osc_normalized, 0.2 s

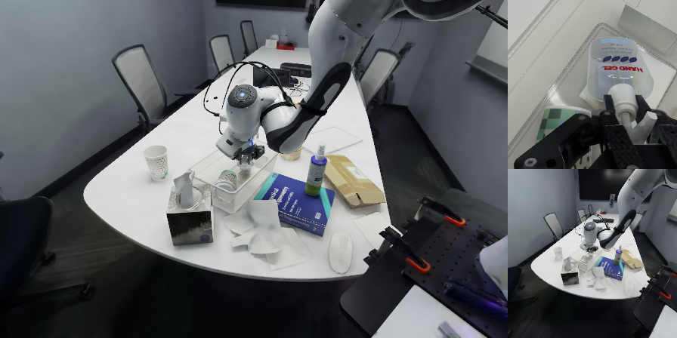R 713 113 106, 38 -33 -86, -60 -80 4, 25. Camera 131 572 597, 62 -53 -58, -63 -78 4

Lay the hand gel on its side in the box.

[-0.007, 0.011, -0.065, 0.068, 0.163, -0.013, 0.99]
